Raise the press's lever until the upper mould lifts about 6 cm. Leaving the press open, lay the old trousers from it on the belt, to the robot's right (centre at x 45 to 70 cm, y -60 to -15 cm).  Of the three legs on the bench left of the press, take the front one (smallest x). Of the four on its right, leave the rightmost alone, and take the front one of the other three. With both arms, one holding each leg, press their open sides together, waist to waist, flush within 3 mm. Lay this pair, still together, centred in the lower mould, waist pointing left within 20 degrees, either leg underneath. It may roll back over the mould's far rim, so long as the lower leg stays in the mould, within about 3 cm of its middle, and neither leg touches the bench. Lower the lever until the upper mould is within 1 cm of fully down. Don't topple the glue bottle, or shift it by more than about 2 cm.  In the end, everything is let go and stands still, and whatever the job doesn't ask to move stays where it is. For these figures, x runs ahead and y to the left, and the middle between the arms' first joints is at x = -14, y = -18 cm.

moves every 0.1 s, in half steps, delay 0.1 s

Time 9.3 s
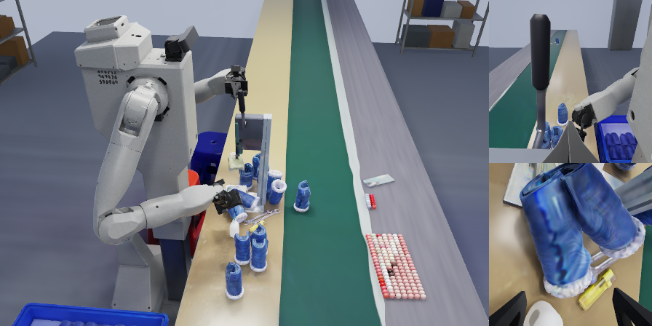C534 R490817622526580554590460516077e383767538 L493704668491505401400500510000e418761764

R522500501454482489500
R522498501461484490500
R521496504467486494500
R518496502477492495500
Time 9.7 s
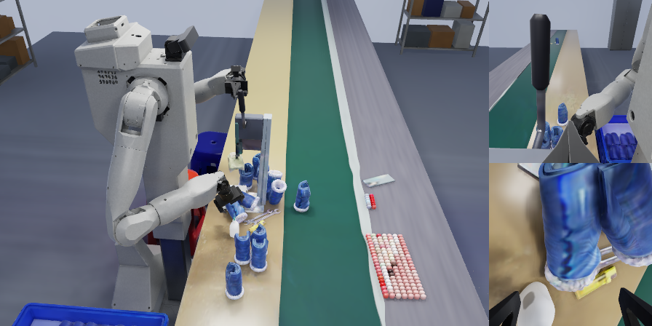C534 R491819623524592531585465540083e394770537 L493704668490505401400500510000e418761764

R517494504485496494500
R510498503494498497500
hold
R504496502
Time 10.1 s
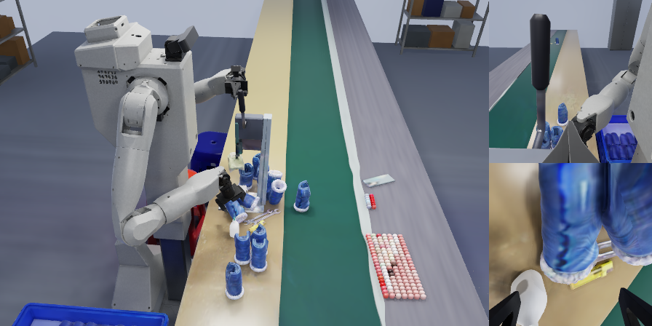C534 R493819623525594523582467546083e399771538 L493704668491505401400500510000e418761764

R504498502
hold
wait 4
R501522512
R503544524502500504500
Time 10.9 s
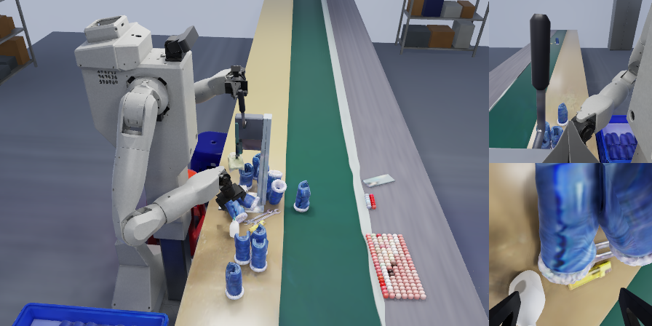C534 R493819624525594523582466545083e399771539 L493704668490505401400500510000e418761764

R503554528
R503550526502500504500
R506544519
R508540515
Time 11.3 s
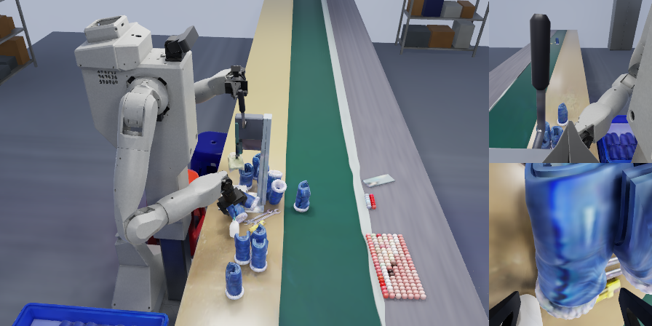C534 R494829628523594524584468545083e400774543 L493704668490505401400500510000e418761764

R508534513
R507528511
R507520507
R505512506
